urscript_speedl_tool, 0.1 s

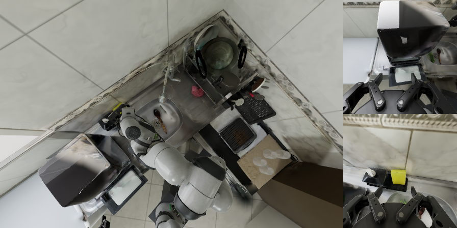R -321 975 161, -42 82 40, 70 1 72, 90. L -377 823 -420, -31 85 43, 80 -1 60, 90. Camera 1315, 0 99 16, 100 0 0

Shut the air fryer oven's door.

speedl(in_tool([0.000, 0.000, 0.000, 0.00, 0.00, 0.00]), a=5) # right
rq_move(0) # right
speedl(in_tool([-0.186, -0.127, 0.057, -0.45, 0.22, 0.51]), a=5) # left
rq_move(0) # left
